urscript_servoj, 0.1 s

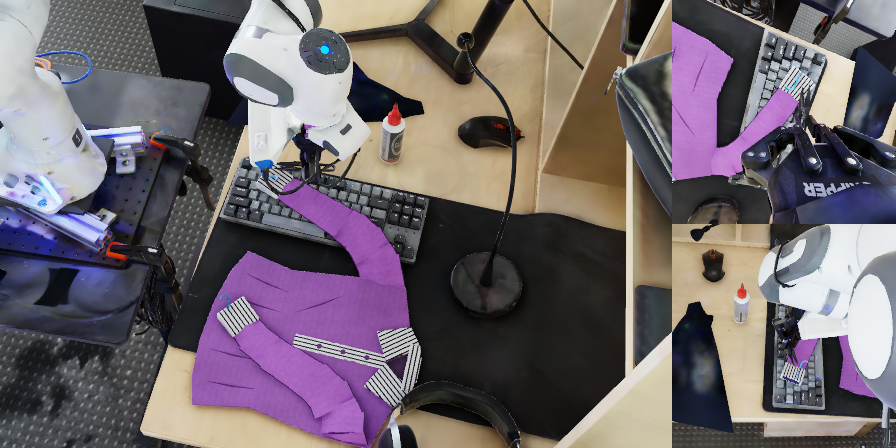R joints 5 9 -3 -142 17 142 -26, 442 44 97, -13 17 -98, -21 96 19, 19. Camera 608 -701 1120, -8 52 -85, 99 16 1
servoj([0.0873, 0.1537, -0.0474, -2.4704, 0.2951, 2.4798, -0.4489])
rq_move(201)

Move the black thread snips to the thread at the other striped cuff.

servoj([0.0958, 0.1680, -0.0508, -2.4516, 0.2598, 2.4725, -0.4081])
rq_move(202)
